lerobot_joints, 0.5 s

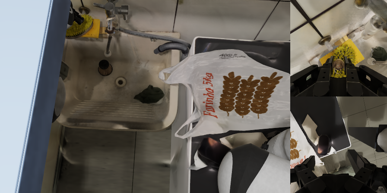R joints 0 -39 -1 -153 -1 112 44, 329 -230 648, -3 0 -100, -100 -1 3, 85. L joints 12 32 8 -109 -41 154 25, 656 444 438, 36 -11 -93, -29 -96 0, 20. Camera 154 -11 1405, 31 12 -94, 36 -93 0
{"right_j1.pos": 0.1, "right_j2.pos": -39.4, "right_j3.pos": -1.1, "right_j4.pos": -153.1, "right_j5.pos": -0.5, "right_j6.pos": 111.9, "right_j7.pos": 44.1, "right_grip.pos": 100, "left_j1.pos": 11.9, "left_j2.pos": 32.4, "left_j3.pos": 8.1, "left_j4.pos": -108.9, "left_j5.pos": -40.7, "left_j6.pos": 153.7, "left_j7.pos": 25.0, "left_grip.pos": 24}

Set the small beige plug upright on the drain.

{"right_j1.pos": 0.1, "right_j2.pos": -39.4, "right_j3.pos": -1.1, "right_j4.pos": -153.1, "right_j5.pos": -0.5, "right_j6.pos": 111.9, "right_j7.pos": 44.1, "right_grip.pos": 100, "left_j1.pos": 8.9, "left_j2.pos": 27.0, "left_j3.pos": 10.4, "left_j4.pos": -113.8, "left_j5.pos": -38.4, "left_j6.pos": 154.5, "left_j7.pos": 17.8, "left_grip.pos": 0}
